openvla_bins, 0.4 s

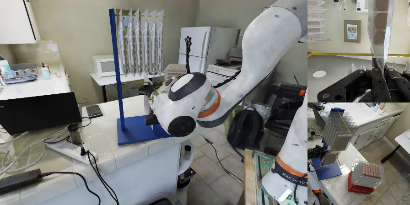R -16 -79 660, -25 -41 88, -97 10 -23, 5. Camera 466, 0 -91 -42

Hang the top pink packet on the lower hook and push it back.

95 131 121 128 128 128 0
